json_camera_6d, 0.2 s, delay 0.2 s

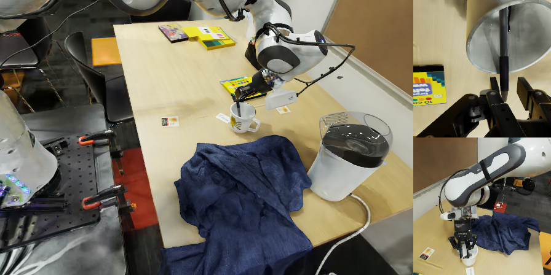R 119 -147 886, -50 27 82, -79 26 -56, 28. Camera 649, 9 -68 -73
{"arm": {"position": [0.119, -0.147, 0.886], "rotation": [0.362, 0.929, -0.083, -0.788, 0.257, -0.559], "gripper": 0.028}}

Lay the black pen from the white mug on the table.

{"arm": {"position": [0.114, -0.145, 0.898], "rotation": [0.349, 0.933, -0.085, -0.806, 0.252, -0.536], "gripper": 0.028}}
